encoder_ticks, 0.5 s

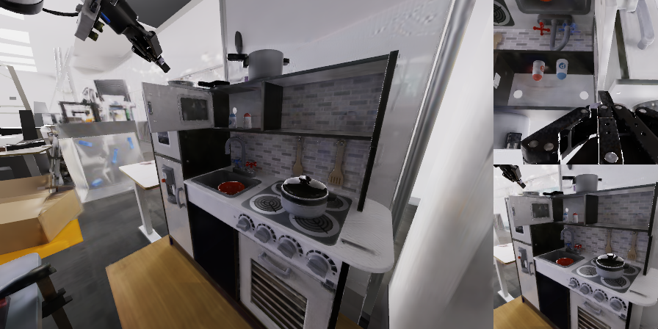R joints -11 -26 26 -136 -5 155 19, 564 143 477, 71 -2 -70, 1 100 -2, 0. Camera 281 -414 324, 75 60 -29, 62 -78 -1
1923,1748,2339,503,1992,3813,2262,0

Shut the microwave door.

1930,1755,2370,549,2005,3714,2299,0
